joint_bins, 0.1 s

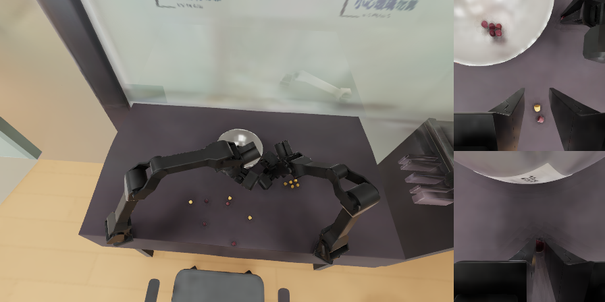R joints -35 101 49 -9 -13 -21, 318 -164 24, 31 43 -85, 80 -60 -1, 8. L joints 2 122 111 -62 -11 -31, 235 -34 137, 29 -18 -94, -52 -85 0, 25. Camera -193 -19 936, 56 3 -83, 8 -100 1

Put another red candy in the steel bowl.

130 117 140 101 134 143 26 117 122 115 132 125 118 75
